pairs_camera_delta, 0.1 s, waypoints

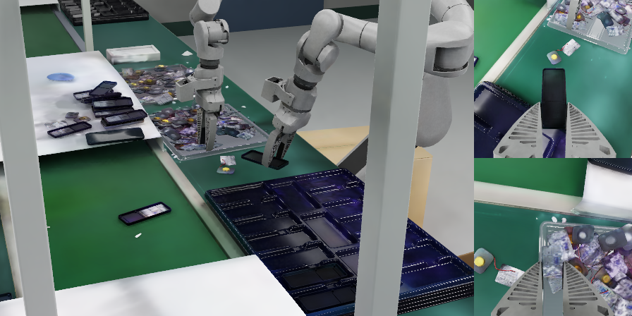R -93 -44 2098, -6 90 43, -47 -41 78, 39. L 95 0 1853, -27 75 60, 64 -32 70, 50. Camera 837, 0 -91 -40

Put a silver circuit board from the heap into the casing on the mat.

R: position x=+0 y=+0 z=+0 rotation rx=+0.2 ry=+0.2 rz=-0.2 grip=-9 | L: position x=+0 y=-19 z=+30 rotation rx=-0.1 ry=+4.1 rz=+2.3 grip=-9
